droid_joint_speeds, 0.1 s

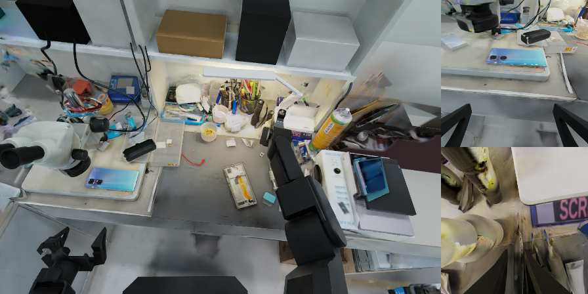R joints -49 23 39 -45 -45 -23 53, 757 -341 22, 48 -13 -87, -26 -97 0, 19. L joints -32 -6 7 126 10 -2 -27, 394 243 84, 93 -2 -37, -1 -100 2, 99. Torso joints 60. Base. Camera 270 -92 754, 52 -5 -85, 0 -100 6

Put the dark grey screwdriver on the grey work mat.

[-0.01, -0.01, 0.00, 0.04, -0.01, 0.02, -0.01, 0.81, 0.00, 0.00, 0.00, 0.00, 0.00, 0.00, 0.00, 0.01, 0.000, 0.000, 0.000, 0.00]
